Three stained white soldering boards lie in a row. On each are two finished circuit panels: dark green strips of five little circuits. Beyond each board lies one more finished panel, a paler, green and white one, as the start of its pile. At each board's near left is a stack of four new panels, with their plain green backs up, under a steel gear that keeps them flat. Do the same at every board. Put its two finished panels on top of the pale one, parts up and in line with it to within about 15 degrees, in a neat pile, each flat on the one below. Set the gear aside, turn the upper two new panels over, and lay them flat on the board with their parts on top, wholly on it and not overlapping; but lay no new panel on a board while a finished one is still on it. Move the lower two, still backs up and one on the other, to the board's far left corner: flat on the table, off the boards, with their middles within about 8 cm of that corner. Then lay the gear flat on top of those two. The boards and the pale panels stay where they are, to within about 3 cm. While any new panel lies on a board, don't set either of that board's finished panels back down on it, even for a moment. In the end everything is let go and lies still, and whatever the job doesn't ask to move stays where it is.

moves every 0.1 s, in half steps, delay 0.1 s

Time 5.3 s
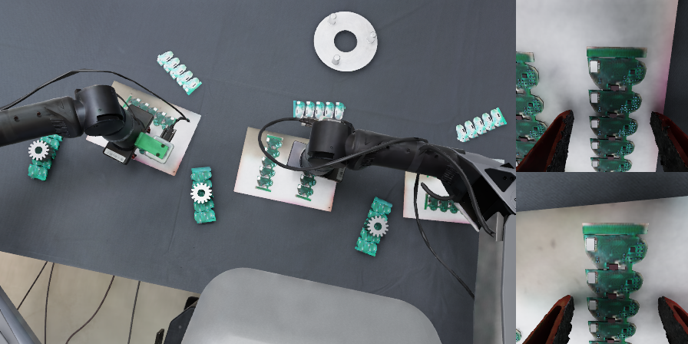C582 R528728284501600500595499470053 L437729300500600500454500411053

R500508498
R500500500
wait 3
R500500500500500500470 L500500498500500500469
R500502500500500500470 L500500500500500500469
R500500500500500500483 L498500500500500500482
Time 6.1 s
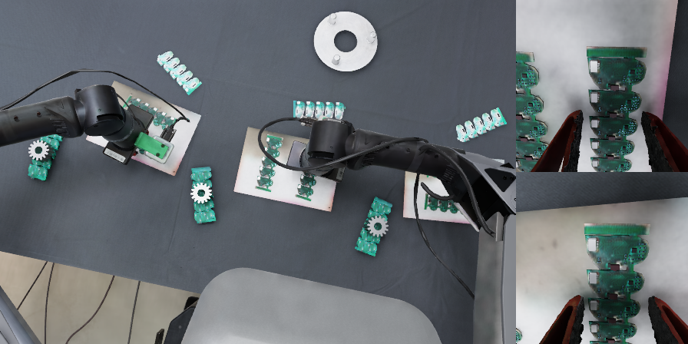C582 R528728284500600501595500470036 L437729300500600500454500411037

R500500500500500500490 L500500500500500500490
R500500500500500500490 L500500500500500500490
R500500500500500500490 L500500500500500500490
R500484500 L500484500
R502468500 L500468500
R502458512502484500490 L504454509500486500490
R505456522502468498490 L506450517500470500490
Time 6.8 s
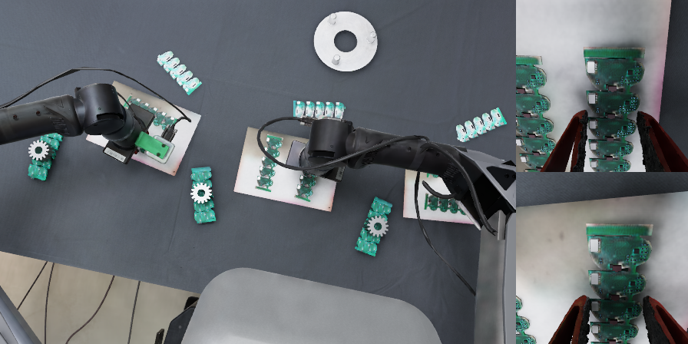C582 R527725284500600500596500472033 L438726300500600500455500411033

R506474536502446498490 L513466532502448500490
R506490548502428500490 L520484539502430500490
R501496553500422500490 L524496544500422500490
R500496555500420500490 L530498545500420500490
R498494558502420502490 L530496547500418500490
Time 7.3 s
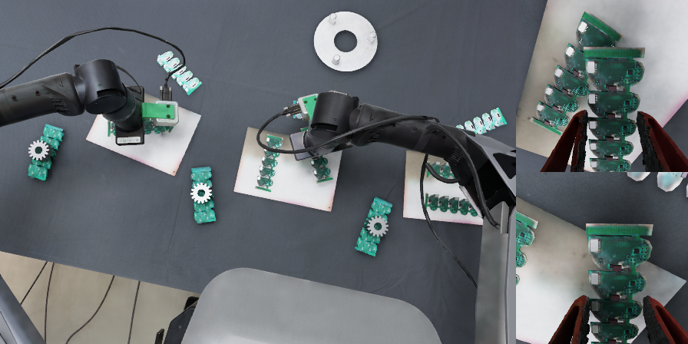C582 R530721294501600500595499533033 L440721308500600501513501401033

R500496555502420502490 L530496547500418498490
R501496555502418500490 L531496549500418500490
R500496555502418500490 L530498547500418500490
R497496554500422500490 L534496546500418498490
R497496552500424500490 L532496546500418498490
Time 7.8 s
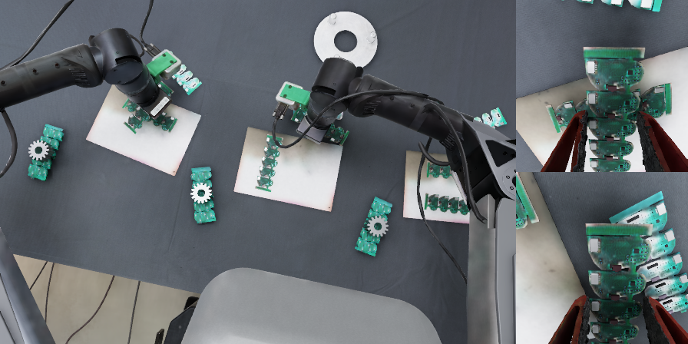C582 R531721308500600501543499590033 L446721319499600500580501440033

R497500542502442502490 L531496549502418500490
R496504531502462502490 L534498546502418500490
R497520515500480500490 L534498546500418498490
R495532505 L534496546500418498490
R493530497 L534496546500420498490
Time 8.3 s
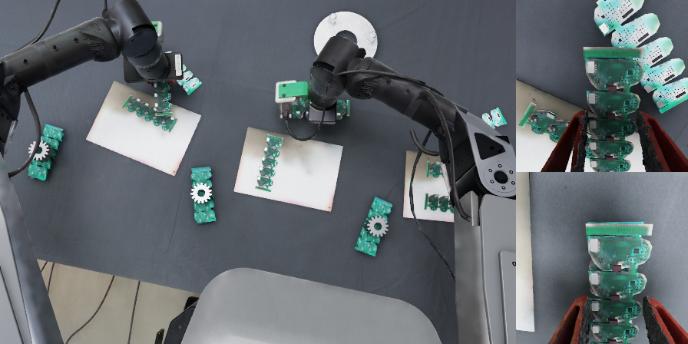C582 R532723317500600502505498600033 L451721331499600500599501515033

R495522497 L534496544500422498490
R496508501 L530502535500438498490
L526506527502458500490
R496498501 L517524513500478500490
L511538504500494498490
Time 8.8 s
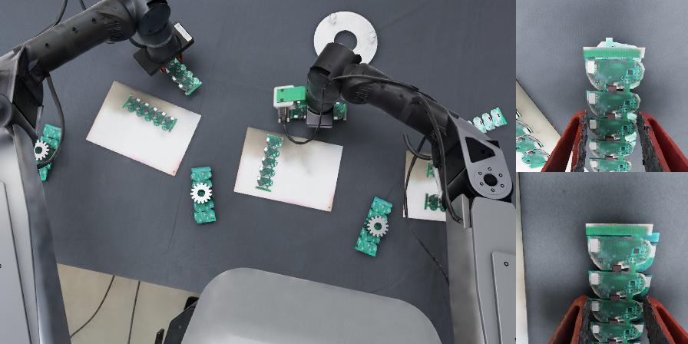C582 R531727316499600501505499600033 L456722340499600501575500566033

L505540497
L501534494
L502518498
L502506500
hold
